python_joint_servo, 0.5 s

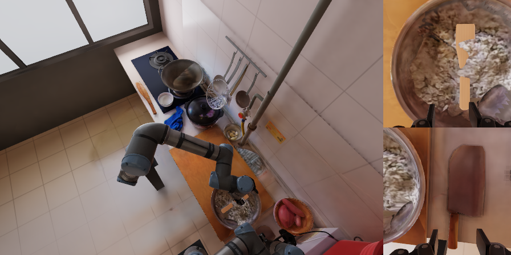R joints -90 -73 -127 -71 96 -3, 340 -455 239, -1 10 -99, 5 -99 -10, 50. L joints -134 -112 -89 -70 90 -45, 358 -178 217, -1 0 -100, 1 -100 0, 45. Camera 58 -215 1419, 25 40 -88, 85 -52 0
right.servo_j([-1.573, -1.268, -2.213, -1.243, 1.677, -0.059])
right.gripper.move(0.050)
left.servo_j([-2.337, -1.950, -1.552, -1.216, 1.571, -0.777])
left.gripper.move(0.045)

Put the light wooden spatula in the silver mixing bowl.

finish()
